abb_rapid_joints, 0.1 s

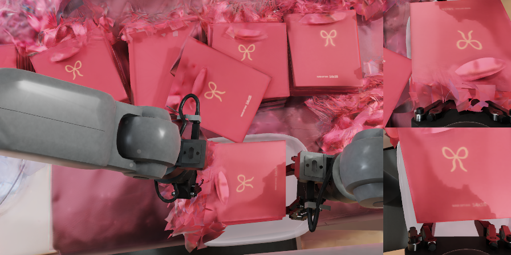R joints 52 48 -139 130 72 -18 9, 242 -170 57, 4 24 -97, 99 -17 0, 63. L joints 149 70 -75 -111 -68 31 2, 274 -28 55, -5 -35 -94, -99 17 -1, 3. Camera 112 13 1066, 26 -2 -97, -9 -100 0
T_ROB_R: MoveAbsJ [52.1,47.7,-138.5,129.8,71.8,-17.9,8.8], vmax, fine, tool0;
T_ROB_R: g_MoveTo 63.4;
T_ROB_L: MoveAbsJ [148.8,69.7,-74.8,-111.4,-67.6,30.9,1.9], vmax, fine, tool0;
T_ROB_L: g_MoveTo 3.1;

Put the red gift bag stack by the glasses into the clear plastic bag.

T_ROB_R: MoveAbsJ [48.3,48.0,-136.6,128.0,70.4,-15.0,9.8], vmax, fine, tool0;
T_ROB_R: g_MoveTo 62.4;
T_ROB_L: MoveAbsJ [149.5,72.6,-72.9,-110.0,-68.8,26.9,0.0], vmax, fine, tool0;
T_ROB_L: g_MoveTo 3.4;
